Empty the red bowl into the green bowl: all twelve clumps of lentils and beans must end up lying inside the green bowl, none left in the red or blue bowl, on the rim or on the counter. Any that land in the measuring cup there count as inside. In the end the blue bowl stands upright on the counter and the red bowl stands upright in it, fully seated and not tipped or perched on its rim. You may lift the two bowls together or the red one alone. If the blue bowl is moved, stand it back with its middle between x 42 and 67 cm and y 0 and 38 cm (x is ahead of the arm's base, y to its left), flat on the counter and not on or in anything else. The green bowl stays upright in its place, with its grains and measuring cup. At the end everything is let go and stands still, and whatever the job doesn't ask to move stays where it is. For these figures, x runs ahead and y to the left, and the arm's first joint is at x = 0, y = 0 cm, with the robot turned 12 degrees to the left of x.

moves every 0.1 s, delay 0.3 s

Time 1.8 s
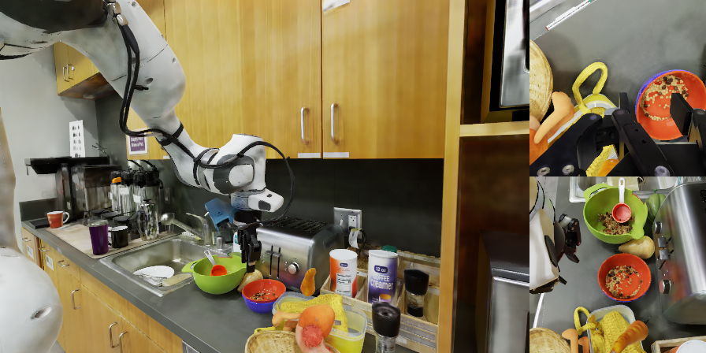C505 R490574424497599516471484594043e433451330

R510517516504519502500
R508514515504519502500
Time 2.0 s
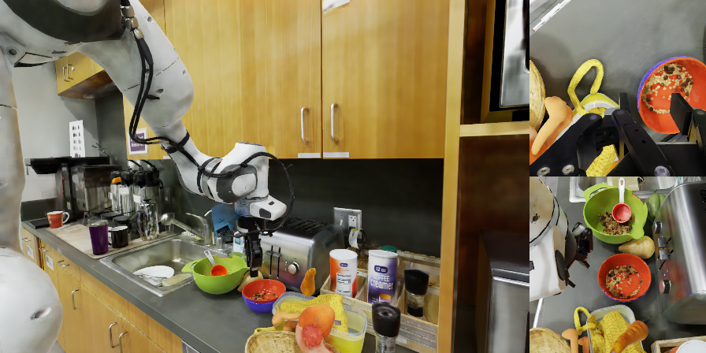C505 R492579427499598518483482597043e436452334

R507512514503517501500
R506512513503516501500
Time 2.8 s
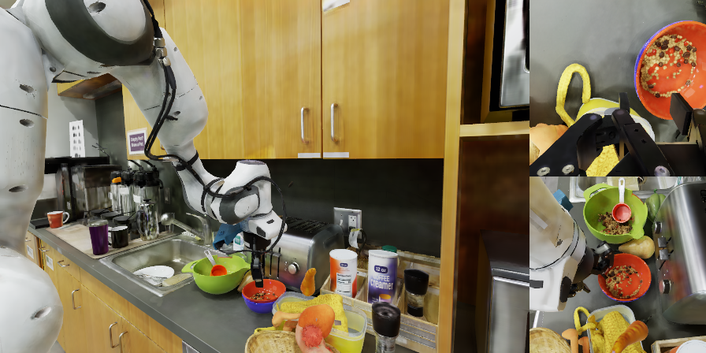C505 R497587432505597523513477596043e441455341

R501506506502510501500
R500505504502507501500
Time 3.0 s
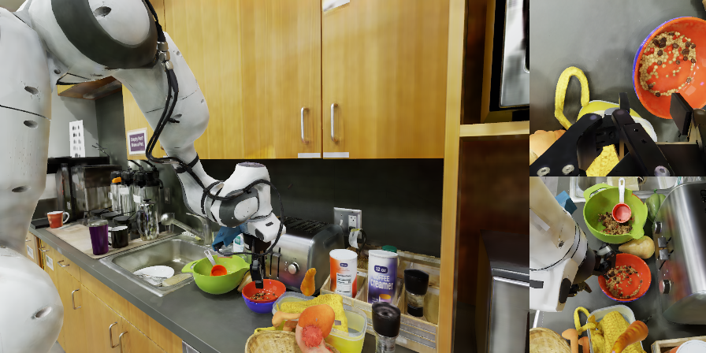C505 R497588432505597523518476595043e441455342

R500502503501504500500
R500500503501503500500
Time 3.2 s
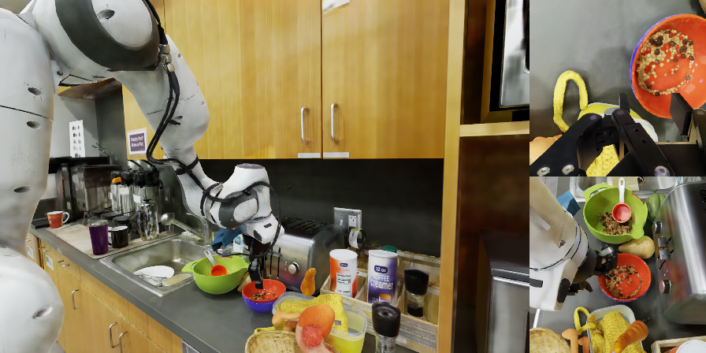C505 R497589433506597524523475594043e442455343

R499500502
hold
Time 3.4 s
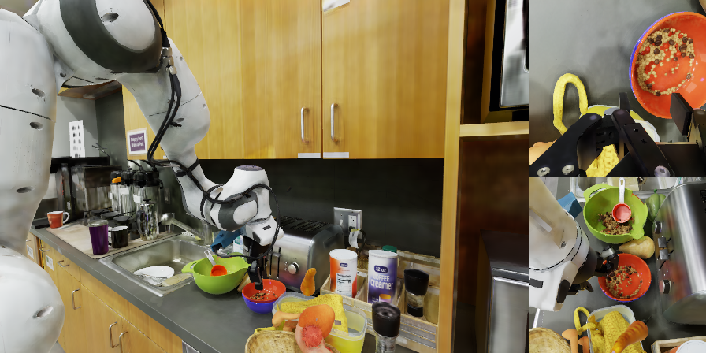C505 R497590433507597524524475594043e442456343

hold
hold
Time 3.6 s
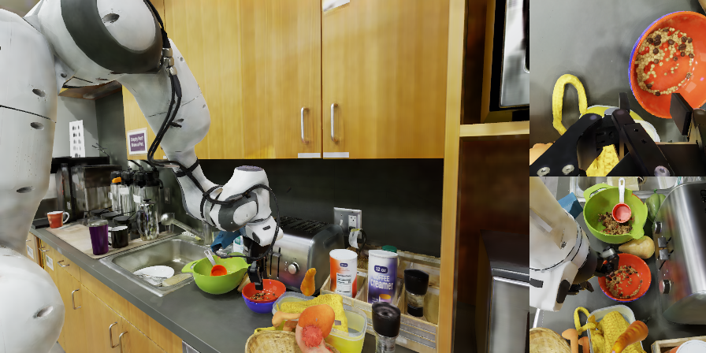C505 R497590434507597524525475593043e442456343

hold
hold
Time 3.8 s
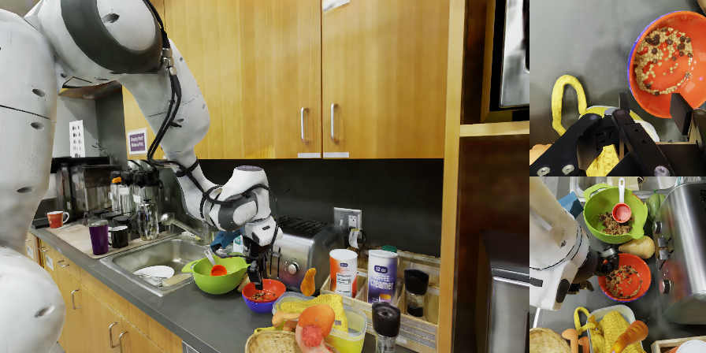C505 R497590434507597525526474593043e442456344

hold
R495512499
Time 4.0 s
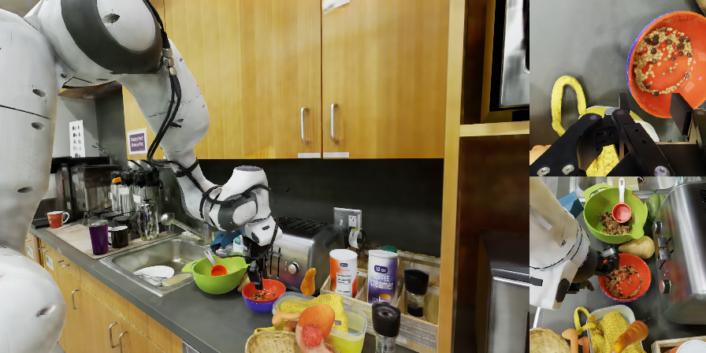C505 R497590434507597525526474593043e442456344

R490524498
R489537500
R490546503
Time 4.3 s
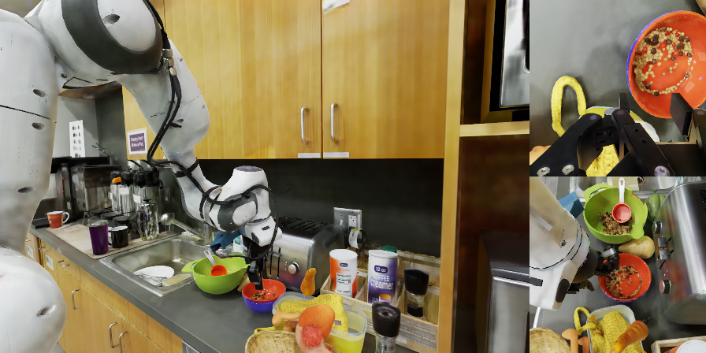C505 R497590434507597525527474593043e442456344

R494538504
R498535507
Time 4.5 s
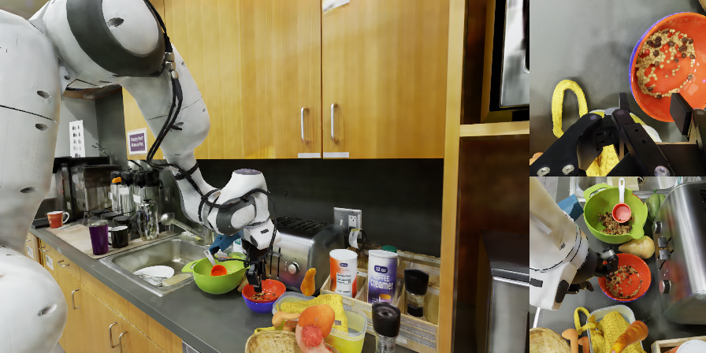C505 R496594434507597525527474593043e443457347

R502531510
R503526512
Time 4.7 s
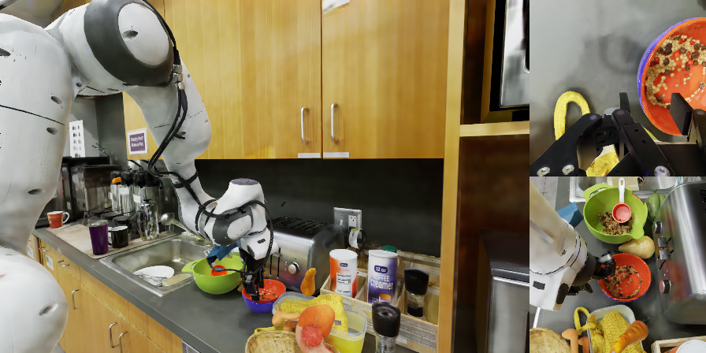C505 R494601434508597524528474592043e445459350

R504523513
R504516511501498501492
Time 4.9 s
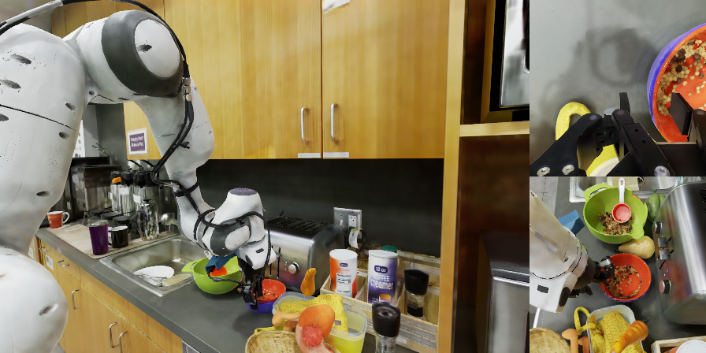C505 R493606434508597524528475593043e446462354

R504510509501498501492
R504505507501498501481
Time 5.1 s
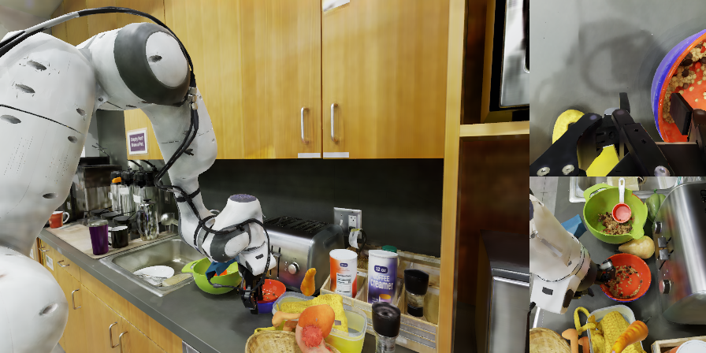C505 R494610435508597524528475593043e448464356

R504501506501497500487
R503500505501497500468
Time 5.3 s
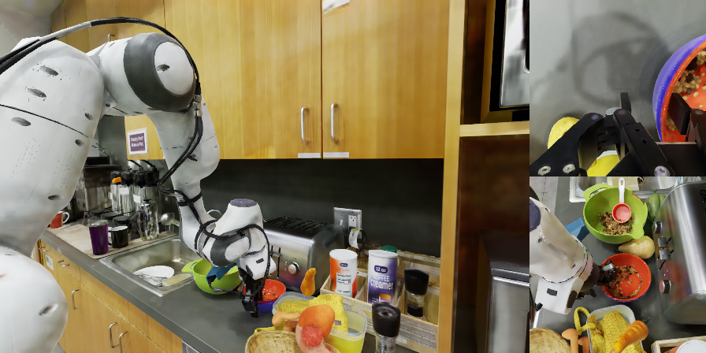C505 R494612436508597524528475593035e449465358

R502500505501497500478
R502500504500498501479
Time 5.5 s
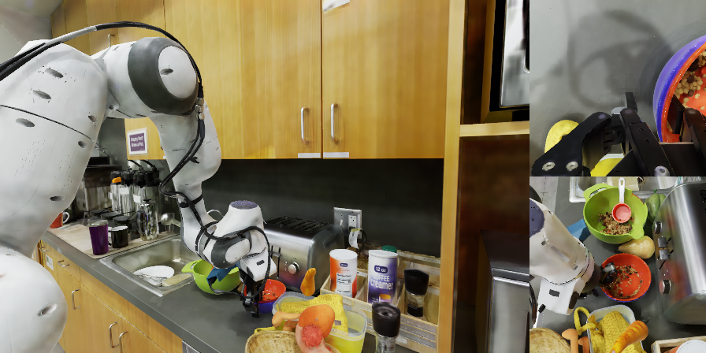C505 R494613436508597524528475593022e449466359

R501501502500498501489
R501503500499499501493
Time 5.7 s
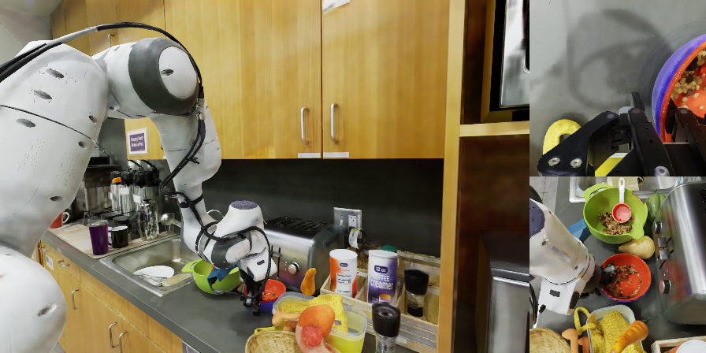C505 R494612436508597525528474593011e450466359

R500504499499499501494
R498498497499500501494
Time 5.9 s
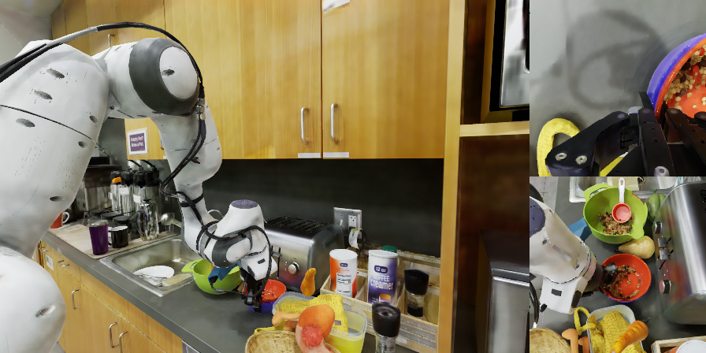C505 R495612437508596526527473593007e450466359

R496492496
R493476495
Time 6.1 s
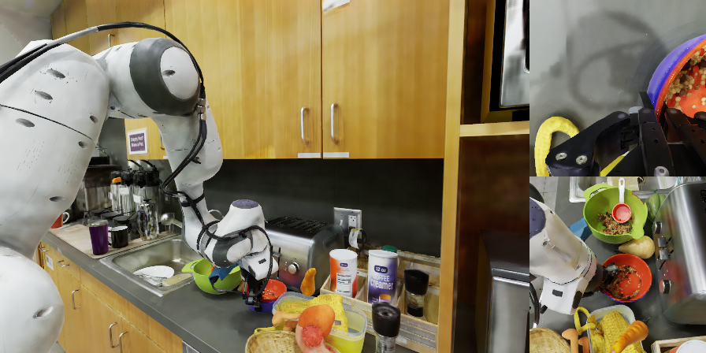C505 R495612437508596526526473593007e450466358

R491461494
R491447494
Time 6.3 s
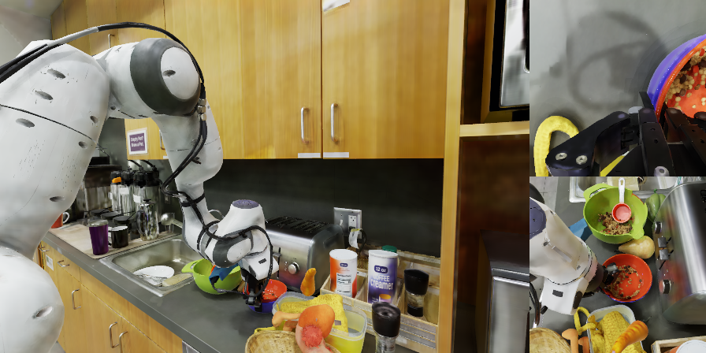C505 R495612437508596526526473593007e450466358

R492436494
R492447493
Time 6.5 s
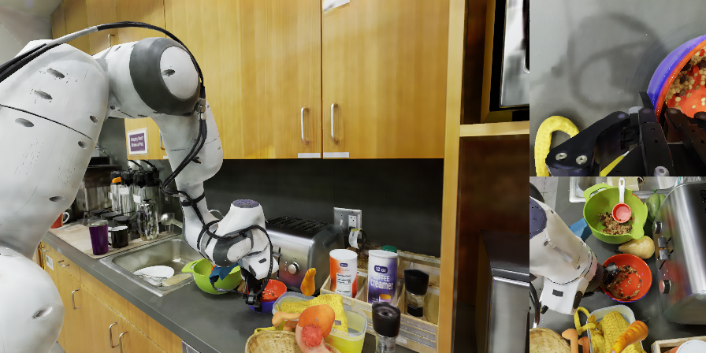C505 R494610437507597525526474593007e449465357

R492462491
R492478489
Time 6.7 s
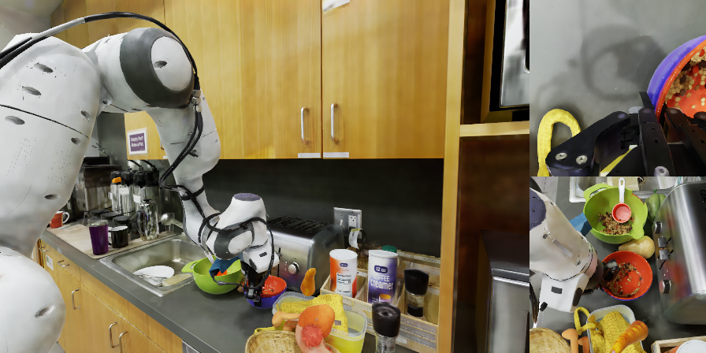C505 R495604438506597525526474593007e447462354

R492488489
R493490491
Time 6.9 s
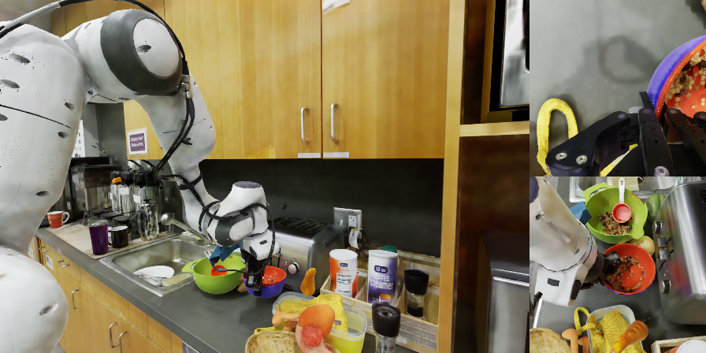C505 R494597438506596526526474593007e445460351

R494489493
R495489495
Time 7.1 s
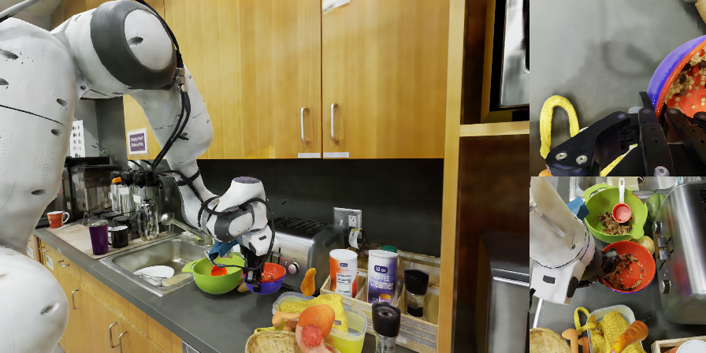C505 R494597438506597525526474593007e444459350

R496490496
R498494497
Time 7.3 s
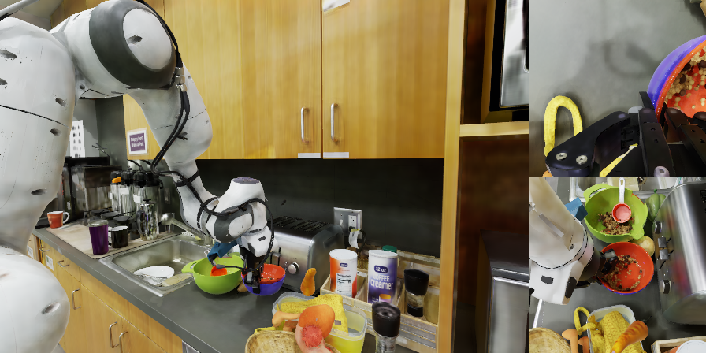C505 R493597437506597525526475593007e443458349

R500497498
hold
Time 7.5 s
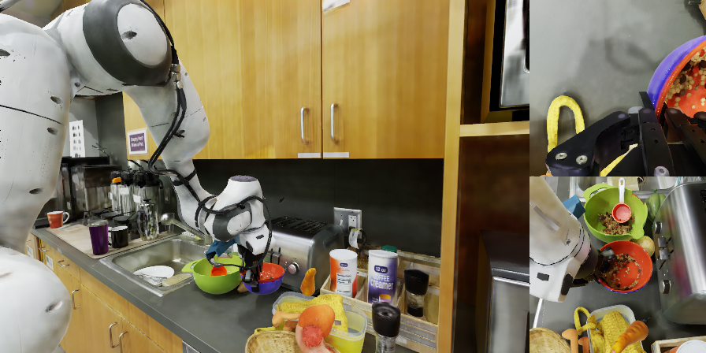C505 R493595436507597525526474593007e442458348

R501502501
R501503502
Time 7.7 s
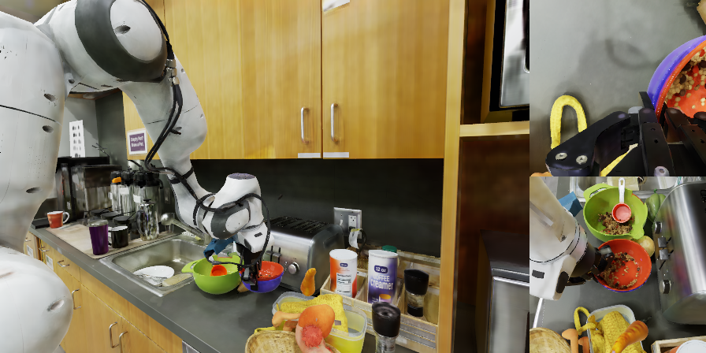C505 R492594436507597525526474593007e441457347

R501503502
R501502502
